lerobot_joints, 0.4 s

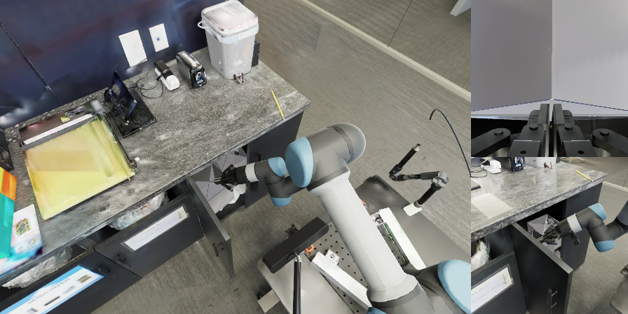R joints -185 -17 93 -207 -41 142, 712 252 -196, 51 70 -50, -80 60 3, 3. Camera 201 475 812, 47 -29 -83, -53 -85 -1
{"j1.pos": -185.4, "j2.pos": -16.9, "j3.pos": 92.8, "j4.pos": -207.3, "j5.pos": -41.4, "j6.pos": 141.7, "grip.pos": 4}

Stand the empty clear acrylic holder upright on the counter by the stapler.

{"j1.pos": -186.0, "j2.pos": -23.9, "j3.pos": 100.6, "j4.pos": -200.5, "j5.pos": -42.5, "j6.pos": 140.2, "grip.pos": 0}
